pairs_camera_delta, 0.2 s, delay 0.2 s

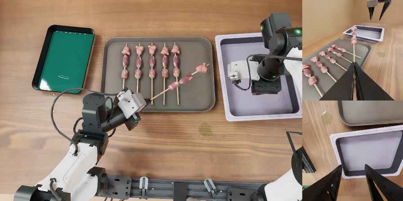R 310 -47 759, 4 32 95, 6 -95 31, 52. L -12 5 796, 80 -39 45, 53 81 -24, 3. Camera 880, -4 -30 -95

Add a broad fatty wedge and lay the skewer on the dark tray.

R: position x=+20 y=-1 z=-6 rotation rx=+1.1 ry=+0.9 rz=+1.1 grip=+1 | L: position x=+60 y=-28 z=+9 rotation rx=-7.8 ry=-8.2 rz=-28.1 grip=-3
